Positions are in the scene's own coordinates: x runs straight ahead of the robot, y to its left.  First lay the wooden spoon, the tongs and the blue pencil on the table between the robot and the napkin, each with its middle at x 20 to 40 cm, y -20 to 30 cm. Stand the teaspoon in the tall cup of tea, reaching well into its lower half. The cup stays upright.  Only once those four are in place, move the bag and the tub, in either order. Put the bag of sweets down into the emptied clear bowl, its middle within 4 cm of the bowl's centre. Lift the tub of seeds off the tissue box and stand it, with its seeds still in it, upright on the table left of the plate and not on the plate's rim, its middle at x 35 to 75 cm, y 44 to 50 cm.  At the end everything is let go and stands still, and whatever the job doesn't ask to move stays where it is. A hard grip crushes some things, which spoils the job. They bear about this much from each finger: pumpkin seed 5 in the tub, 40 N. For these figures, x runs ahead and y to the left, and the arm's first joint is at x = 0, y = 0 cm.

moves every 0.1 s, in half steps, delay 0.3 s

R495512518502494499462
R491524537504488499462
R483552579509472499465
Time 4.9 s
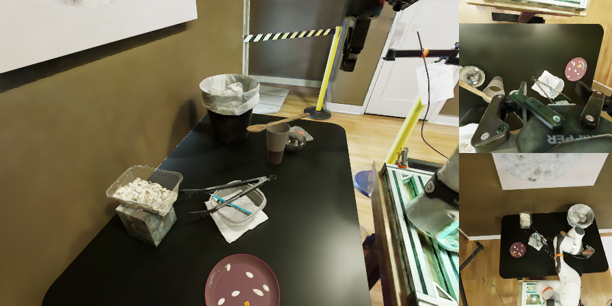C537 R573542391489597478466476409088e677471334

R480574617513460498475
R475594645515452497485
R472604662517446496495
R467606669518444495500
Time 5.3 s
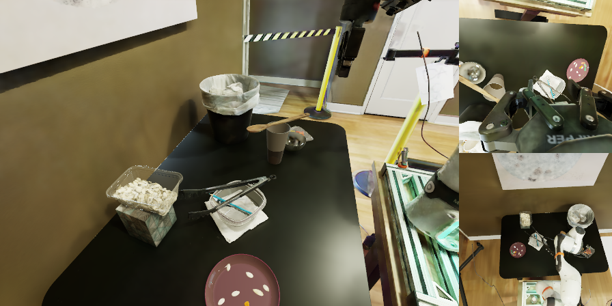C537 R572546395490597480473478406060e674470336

R466606675520442494500
R465606676520440494500
R466604678522440493500
R465604676520444494500
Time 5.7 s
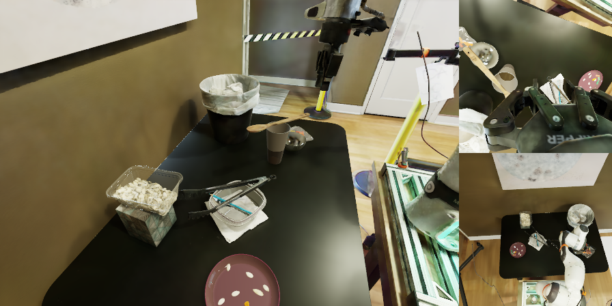C537 R569562416493599485497485401050e659465347

R460602672517448493500
R463600648514454495500
R466598629514460495500
R478586582509472496500
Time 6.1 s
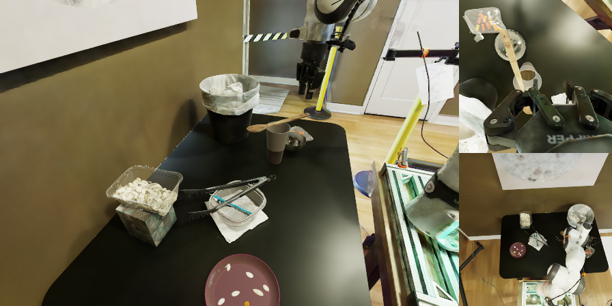C537 R566577439497600494524494403050e637464357

R491570544504484499500
R496540522501492502500
R495514513
R493496512
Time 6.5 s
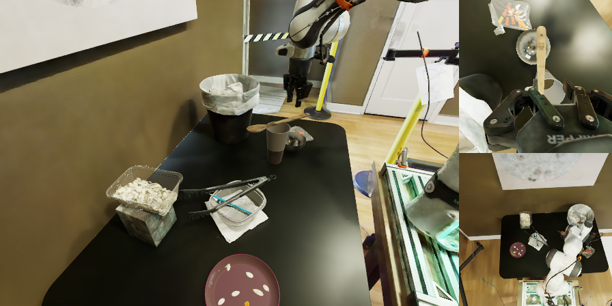C537 R563592454501600499541499409050e618468365

R491490511
R492490510
R493492507
R494496506
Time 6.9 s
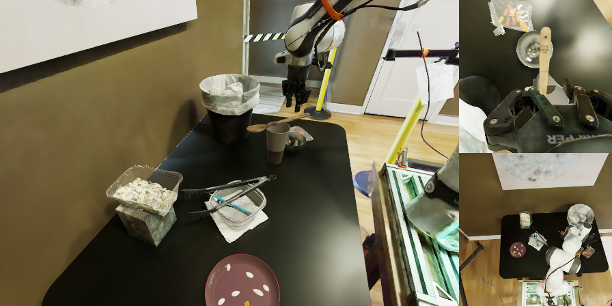C537 R563596455502600499543498410050e613470366

R495500503
hold
hold
hold
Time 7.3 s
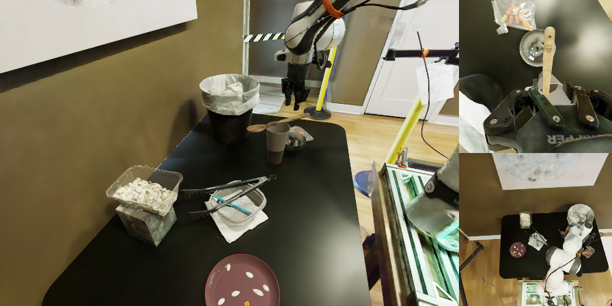C537 R562595456500600499544499410050e614470367

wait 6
R506522498502502499500
R511542495
R512564492
R510580490501502497500
R501566497500502500500
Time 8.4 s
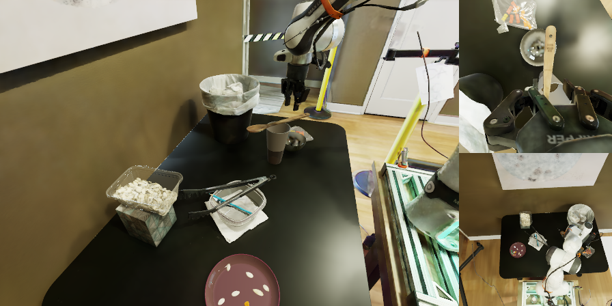C537 R562596457499600500544500410050e613471367

R489548505
R489524505
R490506507
R494498506
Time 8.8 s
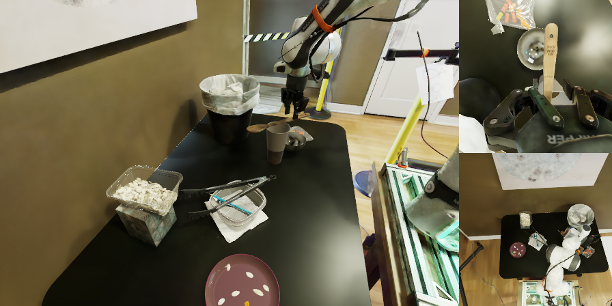C537 R562606456500600500542500409050e608473369

R496494505
R498494504
R498496501
R502502499
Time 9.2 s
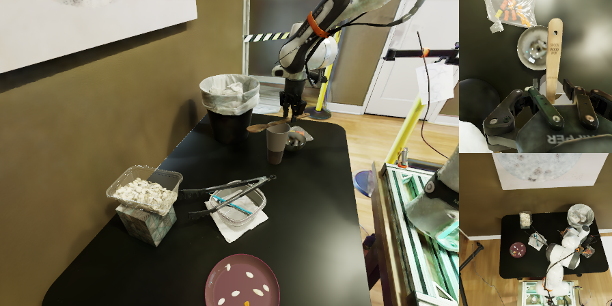C537 R561609456500600500542500409050e606475370

R507508496
R507508496
R507508496
R504506495
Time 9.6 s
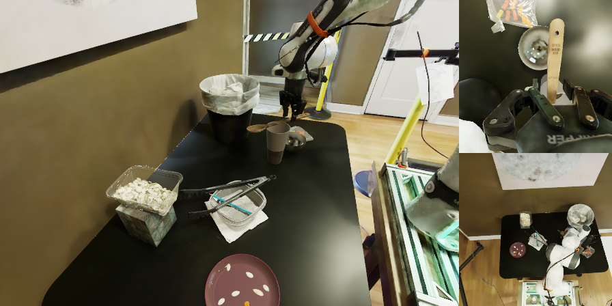C537 R561608457499600500542500409050e606475371

R504504495
R502502496
R502502496
hold
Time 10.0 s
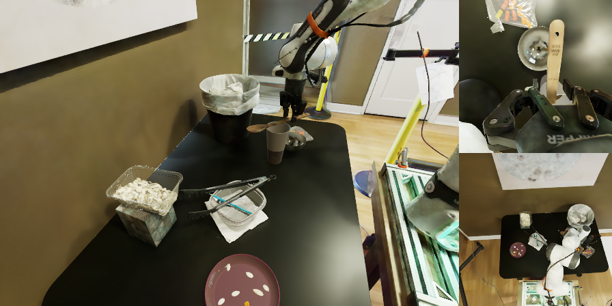C537 R562609457500600500542500409050e606475371

hold
hold
hold
hold
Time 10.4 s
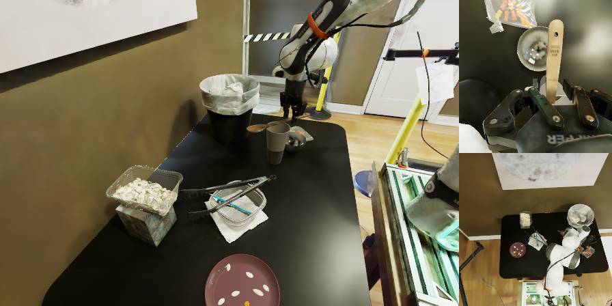C537 R562610456500600500542500409050e606475371

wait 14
R502500499499500498460
R502500499499500498460
R502500499499500498460
R502500499499500498463
R502500499499500498473
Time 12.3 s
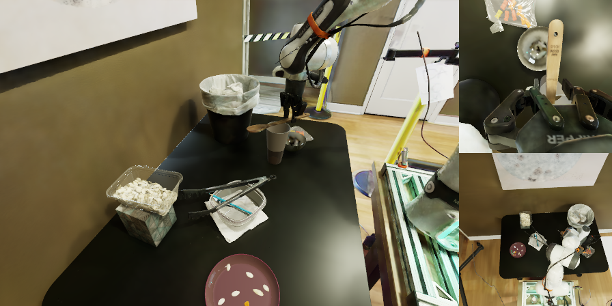C537 R562609456499600500542500409042e606475371

R502500499499500498481
R502500499499500498481
R509480489499502498481
R515460480
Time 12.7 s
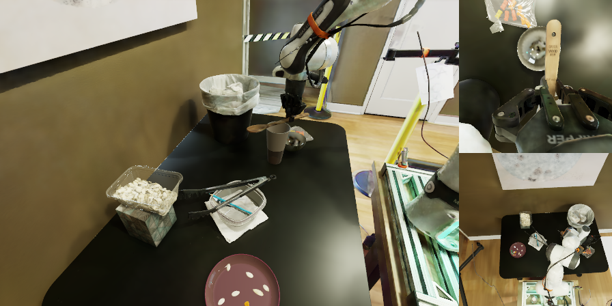C537 R562609456499600500542500409020e606475371

R546462440
R577470400
R603490363
R612506344501506502490
R606532339503506505490
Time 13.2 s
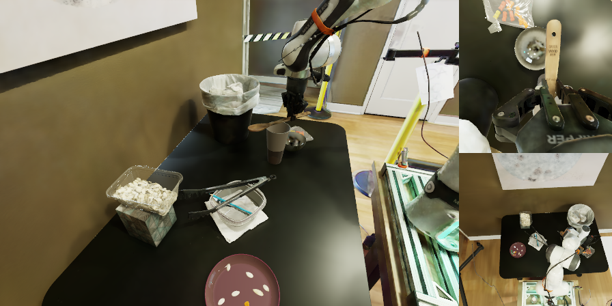C537 R564607453500600499543499409020e610472368

R595554341504506507490
R577594375506506508490
R564630409504506507490
R541656460505506504490
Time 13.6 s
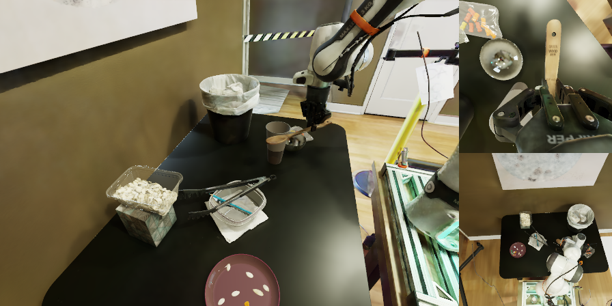C537 R580610433504600498541497409020e625466362

R521676503506504498490e304592603
R514680524507500493490e315610633
R513682527506498491490e347626659
R513658515502500492490e395616651
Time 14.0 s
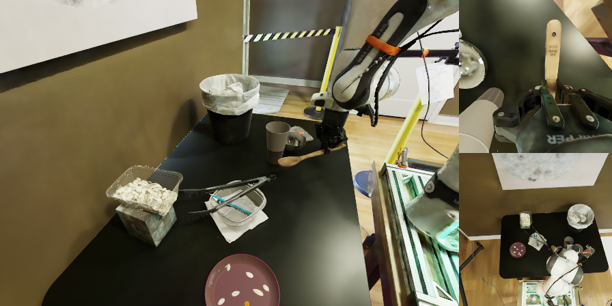C537 R588624416497600497538499408020e625466363

R511624505
R504578509
R497542514
R493518519
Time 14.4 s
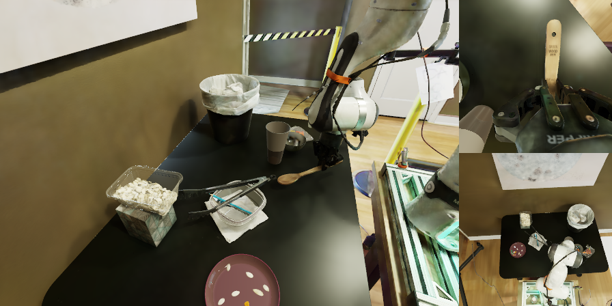C537 R590644416499600499539500408020e606477376

R493508519
R497506517
R498508516
R500510514
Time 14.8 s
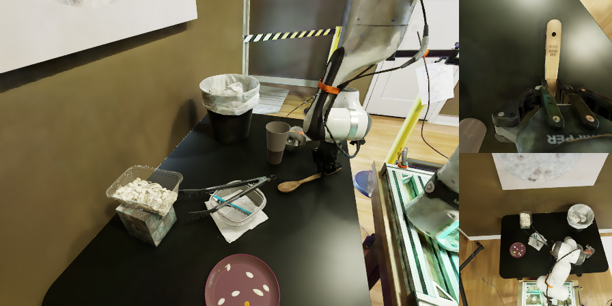C537 R590650415500600498539498408020e604483384

R501512512
R500510507
R501508504
R499504503
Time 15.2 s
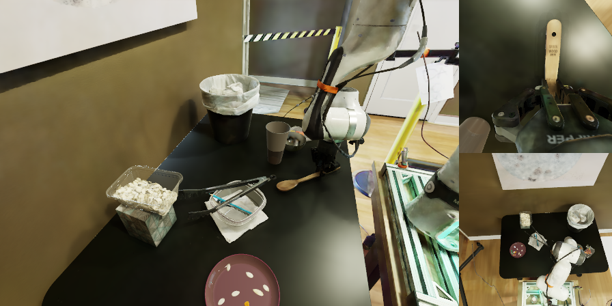C537 R590650417500600500538500408020e604483385

hold
hold
hold
hold
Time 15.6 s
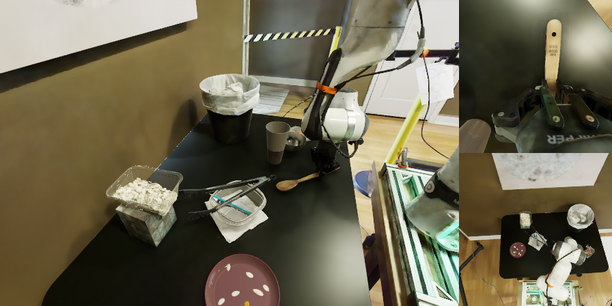C537 R590651418500600500538500408020e603484386

R502502499500500500525
R502502499500498500525
R500500500500500500525
R500500500500500500516
R500500500500500500506
hold
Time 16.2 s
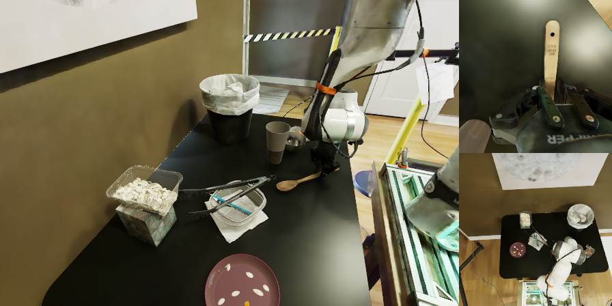C537 R590651418500600500538500408033e603485386

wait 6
R500476493
R500450486
R465416470500496500500
R428384450498494501500
R382372423497492502500
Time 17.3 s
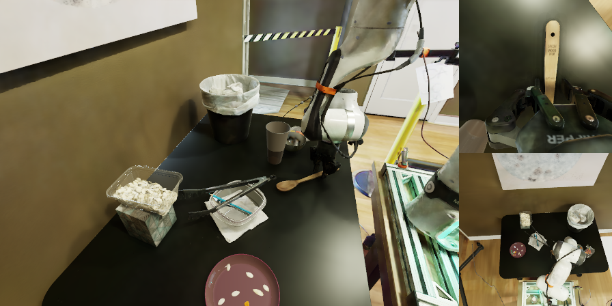C537 R590651418500600500539500408044e603484384

R358370398495490503500
R356382380494492502500
R367396378494492502500
R375412384493494500500
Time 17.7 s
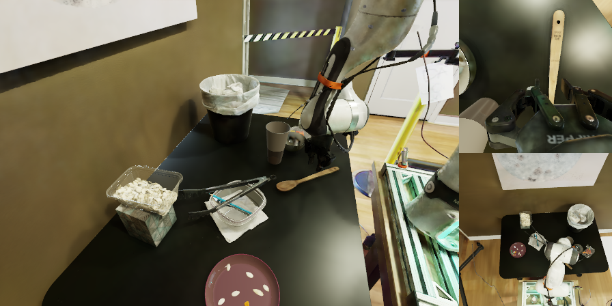C537 R580640417501600503543502410044e602477370

R376422391494494499500
R371432399493494497500
R365438403495492496500
R362446407497492495500
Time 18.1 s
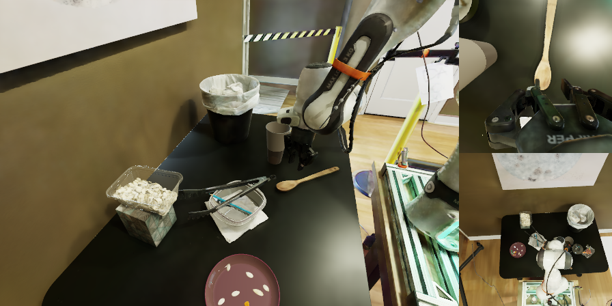C537 R556626401499600502548503413044e608470354

R358452408498492494500
R359460409500492493500
R361468416503492491500
R377480429503492491500
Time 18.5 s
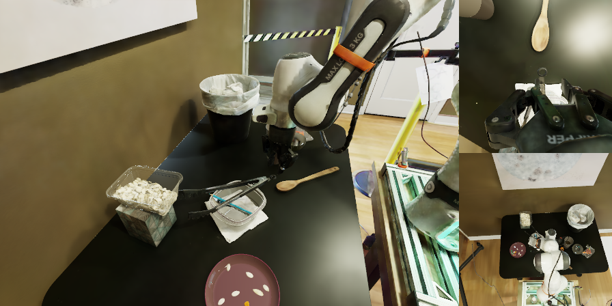C537 R534617386496600499553501415044e608469349

R391488439505494489500
R429508459503496491500
R459522475503500491500
R485522488503502491500
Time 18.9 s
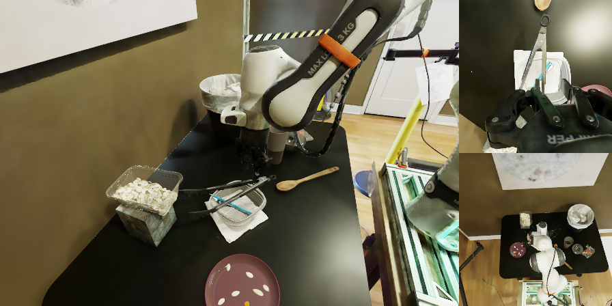C537 R513610373496600498558501418044e603471345

R498516494500504490500
R503504493500504493500
R504498492498504494500
R504496492498504494500
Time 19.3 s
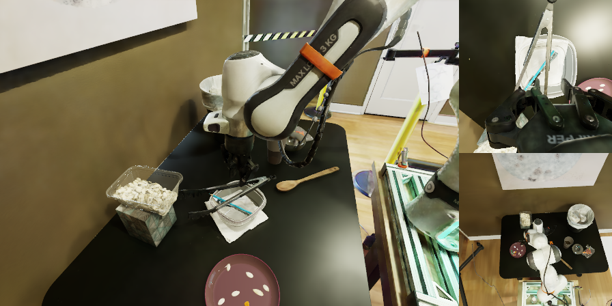C537 R505613369497600500560502420044e596475342

R506496491498504494500
R503498493499504496500
R499500496
hold
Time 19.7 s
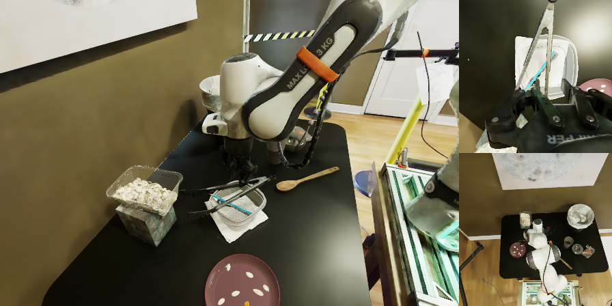C537 R505613369499600500560501420044e595476342

hold
hold
hold
hold
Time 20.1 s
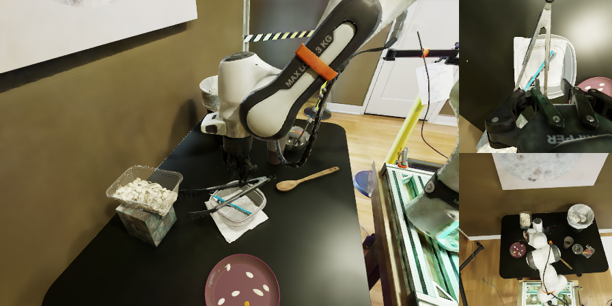C537 R505613369500600499559500419044e595476342

hold
hold
hold
R501498504
R501498504
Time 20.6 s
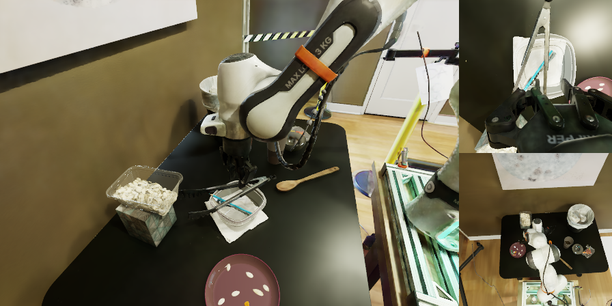C537 R505613368500600499559500419044e595476342

R494526506
R488552508
R487586506
R482610502
R489604498
R498586497
R499552498498496504500
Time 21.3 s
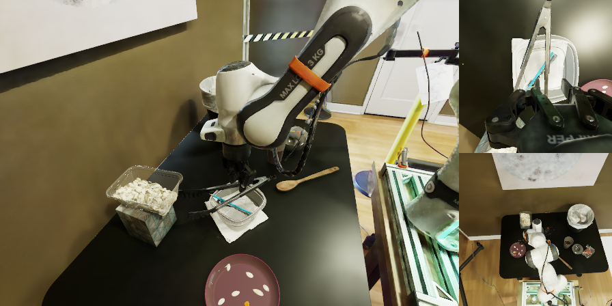C537 R505619369502600500558499418044e591479341

R494522499497496507500
R488504501496498508500
R487498502496498508500
R489498502496498508500
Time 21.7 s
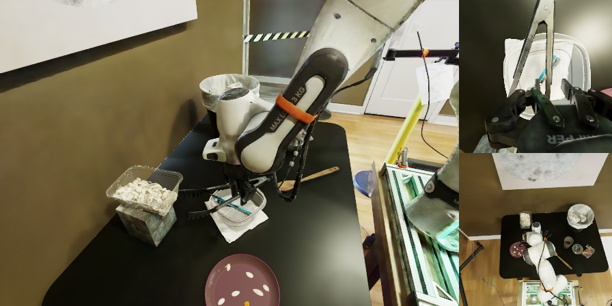C537 R507632368504600501558499418044e584485339

R493498500497496507500
R493500500497498507500
R494502502
hold
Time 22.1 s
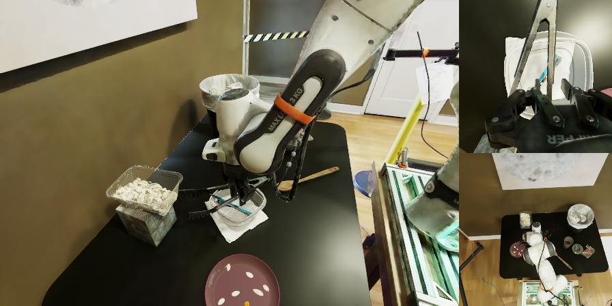C537 R505632368502600501558499419044e584485340

hold
hold
hold
hold
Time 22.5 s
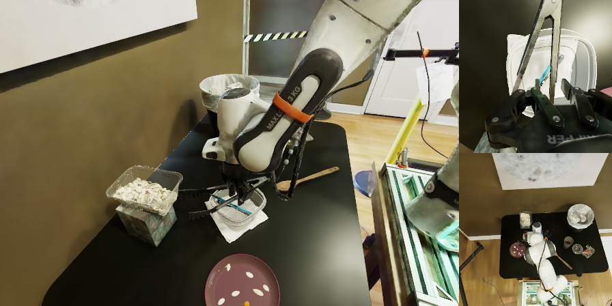C537 R504632369500600500558500419044e583485341

hold
hold
hold
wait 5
R499498498500500500460
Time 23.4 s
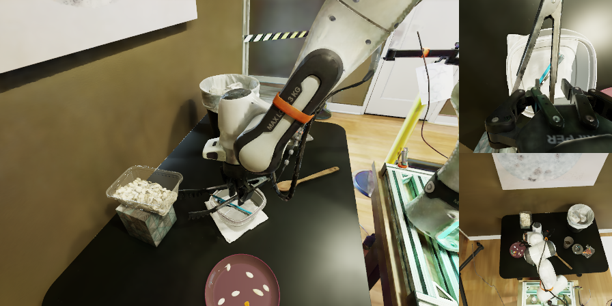C537 R504632369500600500558500419044e583485341

R501498497500500500460
R501498497500500500460
R501498497500500500470
R499498498500500500479
R499498498500500500486
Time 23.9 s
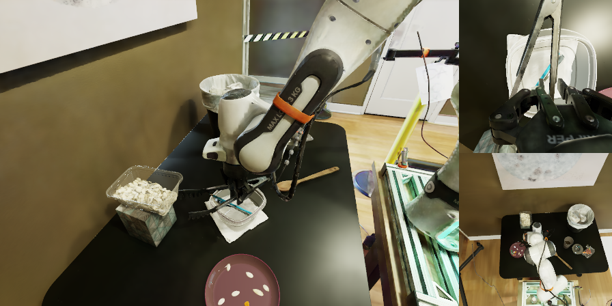C537 R504632368500600500559500419026e583485341

R499498498500500500486
R513478501500500500486
R524460503
R561428505500496500490
R597400507502494499490
R639408491502484499490
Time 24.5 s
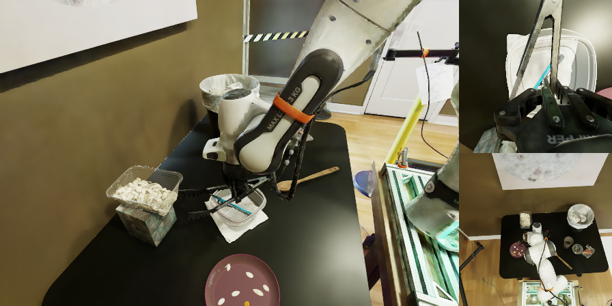C537 R505632368500600500558500419015e584485341

R671428467501478497490
R689460444499472498490
R696484433500470500490
R694498429499470503490
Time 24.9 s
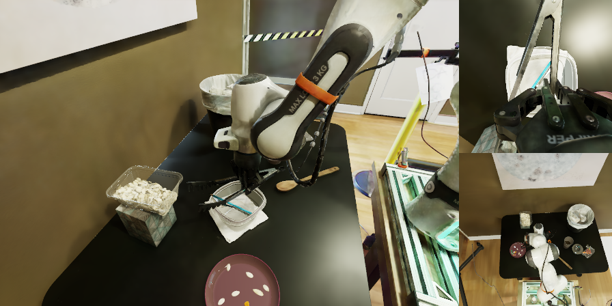C537 R515623369500600500561500421014e594477342

R689502430499472503490
R679520437498470504490
R669538443498470504490
R606580460498474504490
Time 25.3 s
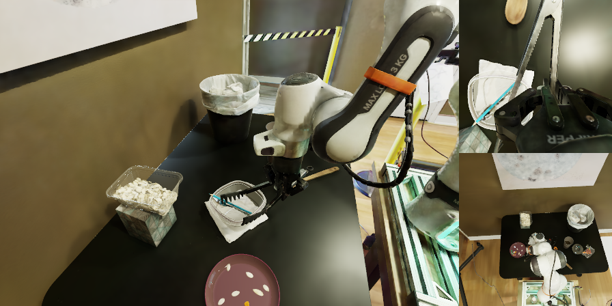C537 R541623361502600501572499431015e610468344

R545618474498476501490
R503632486500484500490e310592512
R487650495502488499490e284616535
R496642498499492496490e306616549
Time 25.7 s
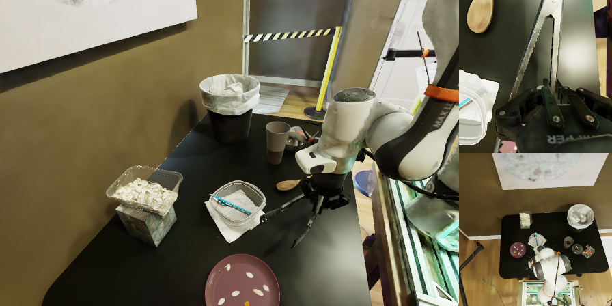C537 R564629353500600500581500441015e615466346

R505620497496496493490
R501580497497500495490
R493544500
R486520500
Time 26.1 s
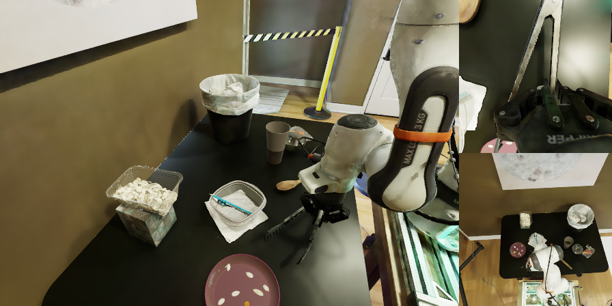C537 R566644352499600501585502447015e597475347

R484506498
R487502499
R491502501
R491504501
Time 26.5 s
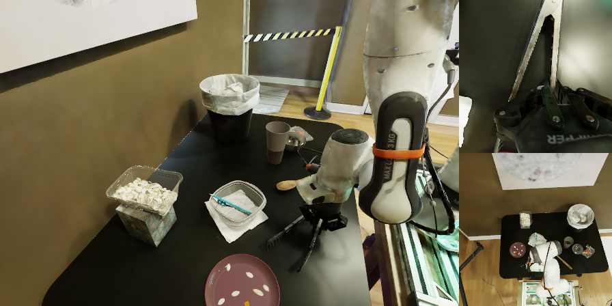C537 R567651352501600500585500447015e587483351

R493506500
R496506501
R497506499
R500504500
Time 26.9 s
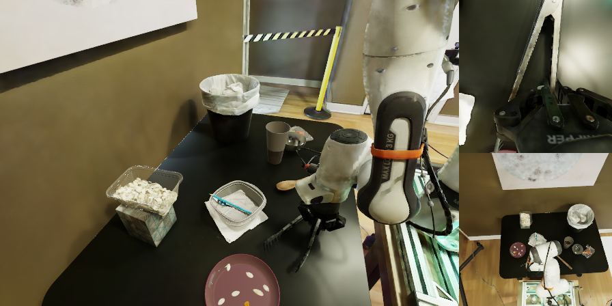C537 R565651352500600500585500447015e587483350

R502504499
R502504499
R503504501
R502504499
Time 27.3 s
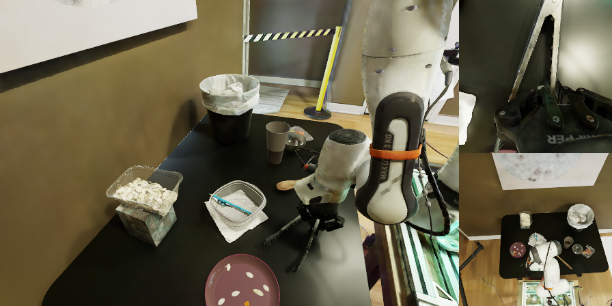C537 R565651352500600500585501447015e586483351

hold
hold
hold
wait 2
R501498502500500500518
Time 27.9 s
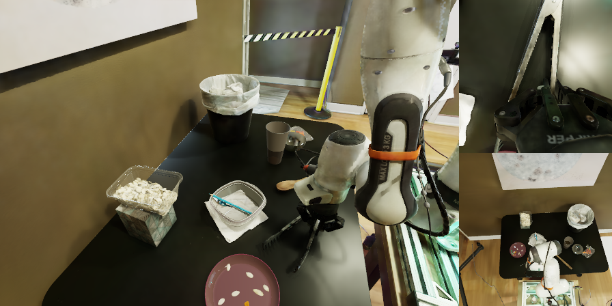C537 R565651352500600500585500447015e586483351

R501498502500500500518
R501498502500500500518
R501498502500500500509
R502498499
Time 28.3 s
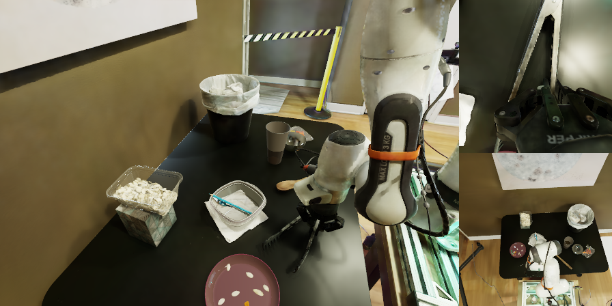C537 R565652352500600500585500447019e586483351

R502498499
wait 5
R507476500
R513454498
R501410502
R489372505
R453368510496522512500
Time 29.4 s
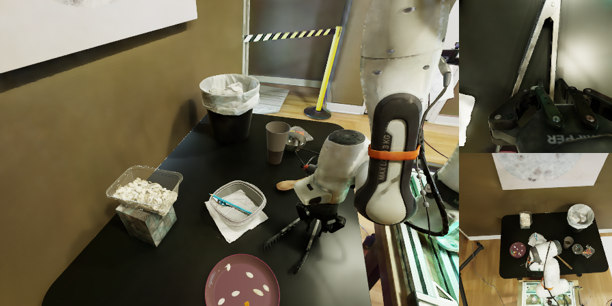C537 R565651352500600500584500446033e587482350

R428376508488544525500
R404400512484562533500
R391426532481572537500
R365448550482572534500
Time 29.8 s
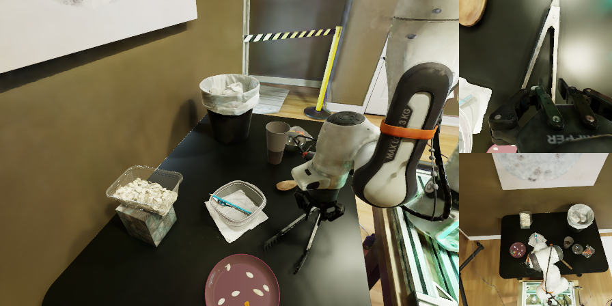C537 R561639354499600500582501442033e600473346

R342462559483572536500
R333476557484570533500
R373496540487552523500e439562652
R373508537485556525500
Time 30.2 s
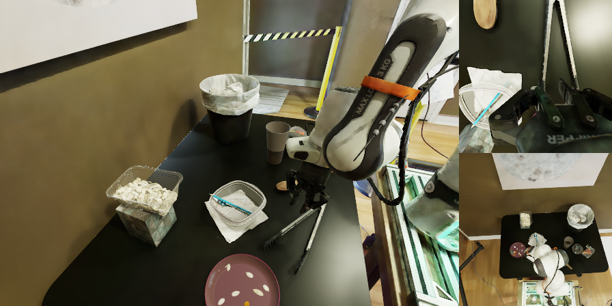C537 R546626357480598495557507418033e609469350

R368510536484562526500
R348506540478572532500e441622685
R347508531476570533500e439618642
R363514525477564530500
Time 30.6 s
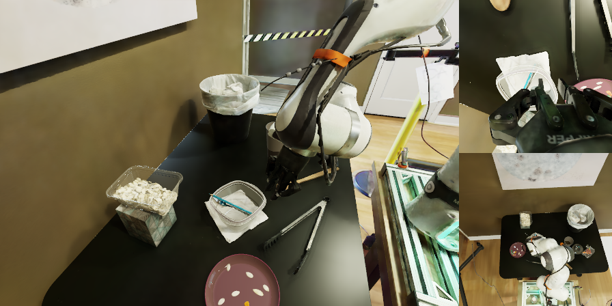C537 R528621364465594498532510406033e604474364

R401522511485544520500
R428530505492528513500e446558517
R456528499496516508500e457536498
R473522499501510504500
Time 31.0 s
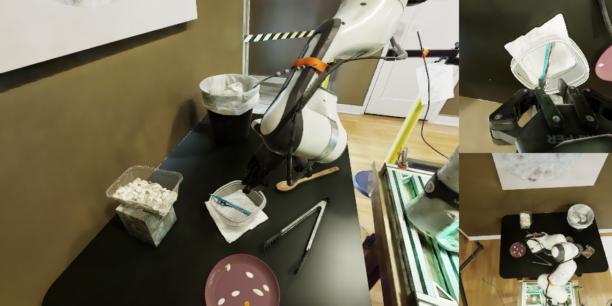C537 R509620370452588502501503400033e599486384

R483512497502506503500
R487508499502504503500
R489506502504504502500
R491508504504504502500
